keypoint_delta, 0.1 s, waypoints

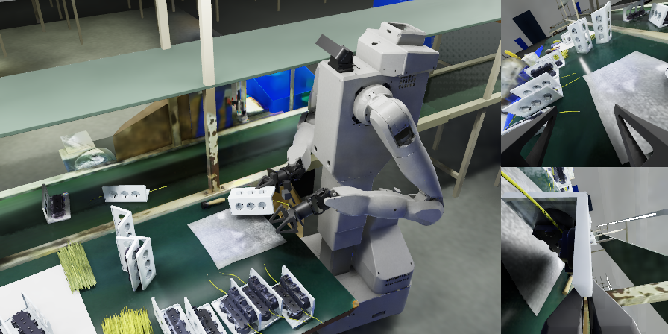R 31 1173 1557, -78 0 -62, -14 -97 18, 4. L 93 1155 1303, -88 37 -31, -19 31 93, 90. Camera 1281, 0 56 83, 100 0 0

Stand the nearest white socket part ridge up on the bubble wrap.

R455499436510491487514499483 L501502501500499495499501503
